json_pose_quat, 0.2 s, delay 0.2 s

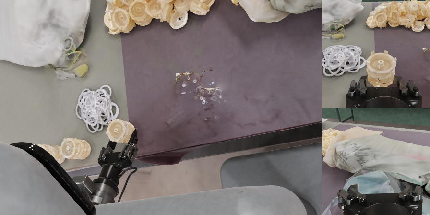R 293 -454 224, 75 29 -59, 35 -94 -2, 88. L 284 324 23, 82 -5 -57, -6 -100 1, 58. Camera 79 -221 848, 26 44 -86, -12 -87 -48
{"right": {"position": [0.293, -0.454, 0.224], "rotation": [0.089, -0.877, -0.156, -0.445], "gripper": 0.088}, "left": {"position": [0.284, 0.324, 0.023], "rotation": [0.018, 0.887, -0.023, 0.462], "gripper": 0.058}}

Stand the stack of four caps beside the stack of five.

{"left": {"position": [0.278, 0.347, 0.020], "rotation": [0.000, 0.887, 0.008, 0.462], "gripper": 0.053}}
